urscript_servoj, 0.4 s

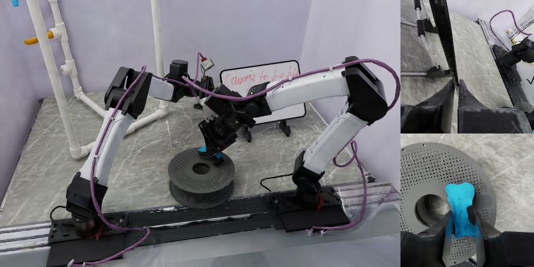R joints 62 70 43 -27 13 20, 157 -58 102, 47 41 -78, 62 -78 -3, 28. L joints -33 144 107 24 74 -22, 380 -142 125, -31 -95 -6, -80 23 56, 7. Camera -601 100 752, 79 -13 -60, -16 -99 0
servoj([1.0887, 1.2170, 0.7556, -0.4797, 0.2325, 0.3559]) # right
rq_move(180) # right
servoj([-0.5780, 2.5101, 1.8707, 0.4116, 1.2970, -0.3819]) # left
rq_move(237) # left

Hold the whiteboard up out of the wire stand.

servoj([1.0910, 1.2202, 0.7258, -0.4729, 0.2442, 0.3650]) # right
rq_move(255) # right
servoj([-0.5835, 2.5572, 1.8490, 0.4248, 1.2837, -0.3958]) # left
rq_move(255) # left
